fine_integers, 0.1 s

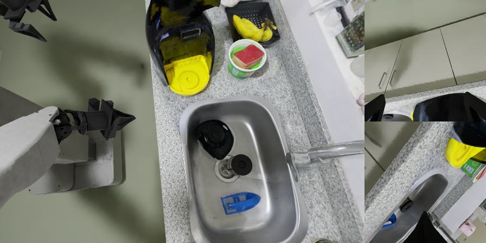R 520 -48 283, 74 20 -64, 40 63 66, 0. L 274 284 354, 25 -8 -97, 32 95 0, 89. Base. Camera 661 -252 840, 4 29 -96, 99 -14 0
51992,-4835,28299,8979,21898,6737,0,27371,28369,35430,4684,28438,-591,8924,0,0,0

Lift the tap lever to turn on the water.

51992,-4835,28299,8963,21898,6752,0,27371,28369,35426,4706,28447,-588,8924,770,-639,-1
